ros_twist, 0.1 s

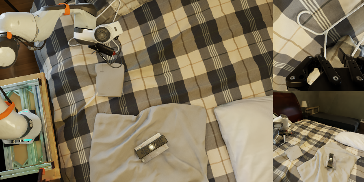R 513 435 150, 3 39 -92, -83 52 20, 40. Camera 565 -127 1487, 3 15 -99, 98 -20 0

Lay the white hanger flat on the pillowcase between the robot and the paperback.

twist: {linear: {x: 0.002, y: 0.007, z: -0.022}, angular: {x: 0.00, y: 0.00, z: 0.00}}
gripper: {position: 0.040}
